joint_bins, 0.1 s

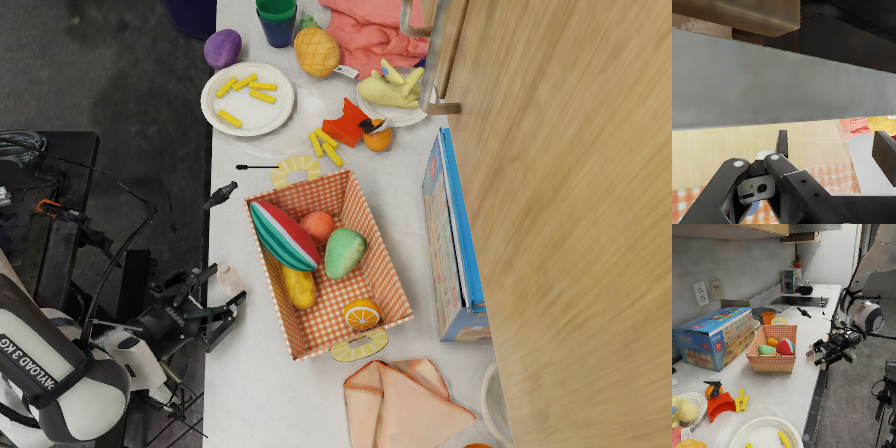R joints -24 31 -13 -136 98 102 -165, 500 -95 22, 68 67 -30, -70 71 1, 64. Camera 662 -425 848, 1 46 -89, 100 -3 0

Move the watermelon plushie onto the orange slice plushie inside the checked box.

128 122 127 125 126 129 131 185
